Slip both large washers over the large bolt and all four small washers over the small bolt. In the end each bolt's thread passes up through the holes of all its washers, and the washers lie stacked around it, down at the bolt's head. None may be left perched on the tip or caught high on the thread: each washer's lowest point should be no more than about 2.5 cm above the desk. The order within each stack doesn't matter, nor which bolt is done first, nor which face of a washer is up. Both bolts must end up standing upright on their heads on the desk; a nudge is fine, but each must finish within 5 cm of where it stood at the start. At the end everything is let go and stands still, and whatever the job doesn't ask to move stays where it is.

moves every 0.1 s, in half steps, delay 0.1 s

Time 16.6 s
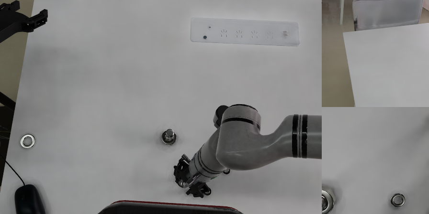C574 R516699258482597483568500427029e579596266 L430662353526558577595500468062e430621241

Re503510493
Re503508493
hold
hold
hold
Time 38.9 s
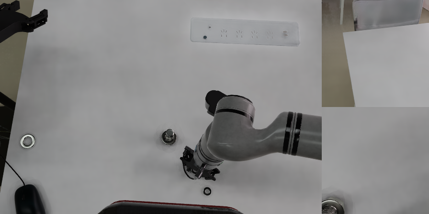C574 R523700267493599489585500447021e577600264 L430662353526558577595500468062e430621241

R500500500500500500492
R500498500500500500492
R500498500500500500495
R502486502500500500506
R504472501
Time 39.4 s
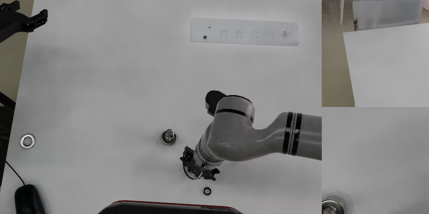C574 R523700267493599489585500447018e578600264 L430662353526558577595500468062e430621241

R531448505
R556428506
R586426513
R596428515
R591448520
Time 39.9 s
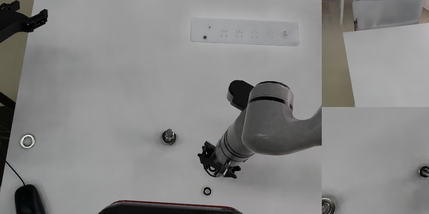C574 R534685267492599489585501448018e589592265 L430662353526558577595500468062e430621241

R577468523e558472471
R548490518e533492478
R529504513
R509504506
R505500503
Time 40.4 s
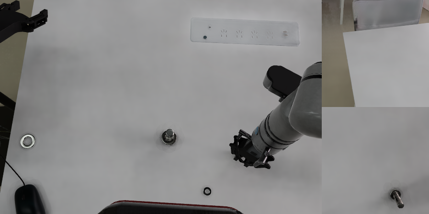C574 R547681272493599489585500447018e600586260 L430662353526558577595500468062e430621241

hold
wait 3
R503498508
R509500515
R512502522
R512504522
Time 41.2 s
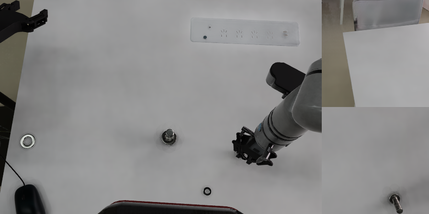C574 R549681274493599489585500447018e600586260 L430662353526558577595500468062e430621241

R507508517
R506510511
R501510506
R500508500
R500506498
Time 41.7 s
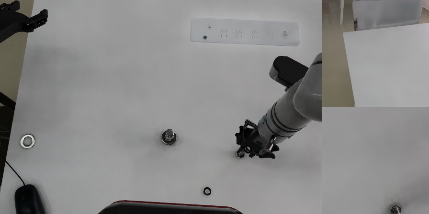C574 R550683277493599489585500447018e600586260 L430662353526558577595500468062e430621241

R500506498
R500508498
R500506498
R500506500
R500506500
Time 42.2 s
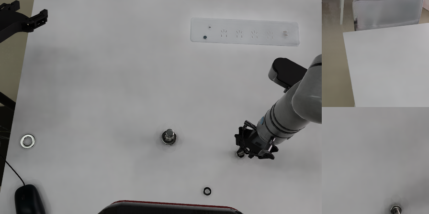C574 R550684277493599489585500447018e600587260 L430662353526558577595500468062e430621241

R500504498
hold
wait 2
R498504500
R498506500
R500506500
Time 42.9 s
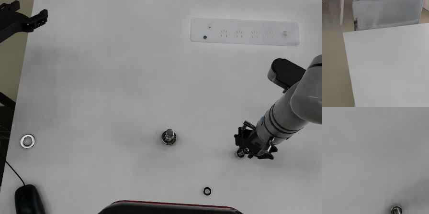C574 R550685277493599489585500447018e599587260 L430662353526558577595500468062e430621241

R500506500
R500506500
R500506500
R500508500
R500510500
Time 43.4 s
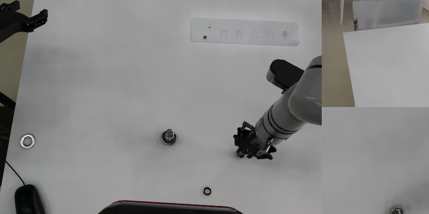C574 R550686277493599489585500447018e599588260 L430662353526558577595500468062e430621241

R500514500
R500516498
R500516498
R500514500
R500514500
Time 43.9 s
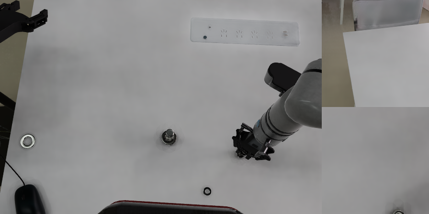C574 R550689277493599489585500447018e598590260 L430662353526558577595500468062e430621241

R500516500
R498516498
R498516498
R498516500
R500516500
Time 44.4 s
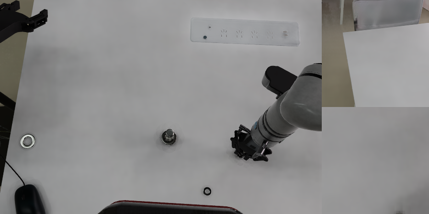C574 R550694277493599489585500447018e597592259 L430662353526558577595500468062e430621241

R500514498
R500508498
hold
hold
hold
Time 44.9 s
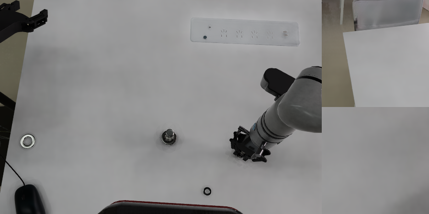C574 R550695277493599489585500447018e596593259 L430662353526558577595500468062e430621241

R500500500500500500514
R500500500500500500511
R500488500500500500507
R500476500
R500450502
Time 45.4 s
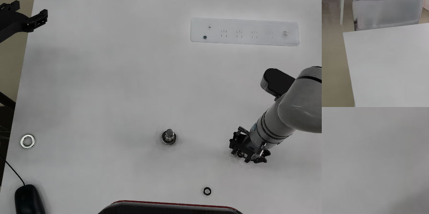C574 R550694276493599489585500447029e597592259 L430662353526558577595500468062e430621241

R502432502500498500500
R486444480498492502500
R469462455496488503500
R446490424492482503500
R435512408492478503500
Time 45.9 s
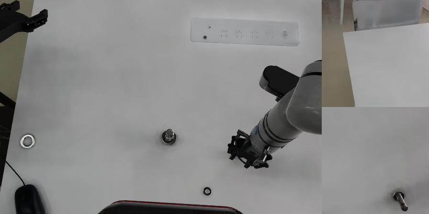C574 R544683268492599486588500453029e597589260 L430662353526558577595500468062e430621241

R428528405491478504500e453556498
R432534417491478504500e448560495
R446538435492484503500
R457538453494488503500
R476530480496492503500
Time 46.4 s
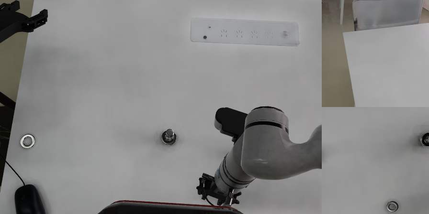C574 R530691250492597479595500468029e588599260 L430662353526558577595500468062e430621241

R487522494496494503500
R498512500
R497502496
hold
hold
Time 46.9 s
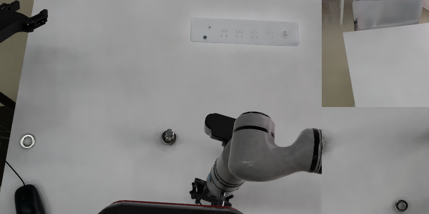C574 R528694249492597477596501471029e585601260 L430662353526558577595500468062e430621241

R503502508
R507504519
R509510527
R509516527
R505520517
R499518508
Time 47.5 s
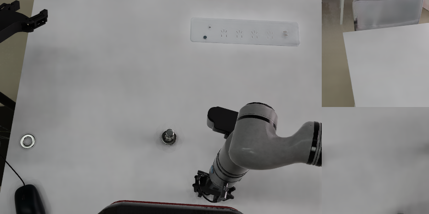C574 R530697253492597477596501471029e585601260 L430662353526558577595500468062e430621241

R498514500
R500510500
R500504500
hold
hold
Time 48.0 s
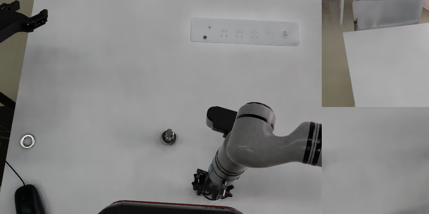C574 R530700254492597476596501471029e584602260 L430662353526558577595500468062e430621241

hold
R500502500500500498495
R500504500500500498495
R500502500500500500492
R498502500502500500492
R500502502502500500492
R498500502500500500492
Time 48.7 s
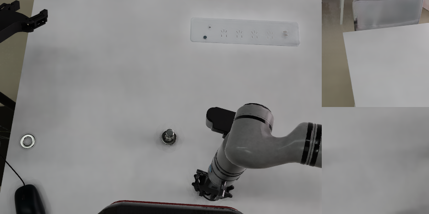C574 R530700254493597477596500471019e584602260 L430662353526558577595500468062e430621241

R498500502500500500492
R500500500500500500495
R500500500500500500495
R500500500500500500506
R501486504500504500500
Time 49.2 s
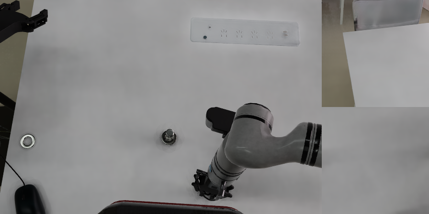C574 R530700254493597476596500471018e585601260 L430662353526558577595500468062e430621241

R503472504500506500500
R523446524500522500500
R540428544500538500500
R562426564502550498500
R569430567500552498500
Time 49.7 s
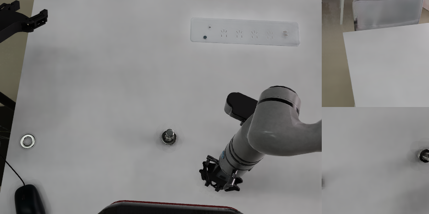C574 R534686262486597480586501448018e592596259 L430662353526558577595500468062e430621241

R566452561500544498500
R558470552498536498500
R540492531498524498500e520496484
R526504520500512498500e508506486
R513506502
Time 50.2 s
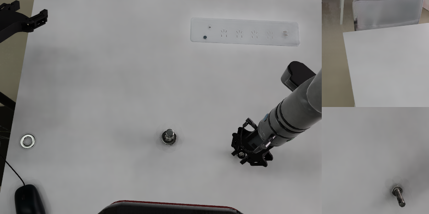C574 R546680273482597484569500427018e602590256 L430662353526558577595500468062e430621241

R504502501
hold
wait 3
R507500505
R512502512
R515508514
